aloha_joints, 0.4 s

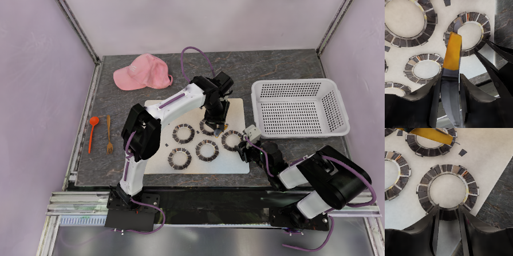R joints 37 93 11 59 -3 -2, 262 -89 30, 70 61 -37, 66 -75 0, 26. L joints -40 119 101 -59 9 -31, 300 -2 101, 8 -27 -96, -17 -95 26, 25. Camera -133 5 945, 44 10 -89, 11 -99 -6
[-0.695, 2.073, 1.771, -1.030, 0.159, -0.543, 0.30, 0.649, 1.625, 0.193, 1.038, -0.050, -0.038, 0.32]

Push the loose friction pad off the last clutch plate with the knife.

[-0.695, 2.061, 1.775, -1.029, 0.158, -0.543, 0.00, 0.648, 1.609, 0.196, 1.150, -0.058, -0.041, 0.32]
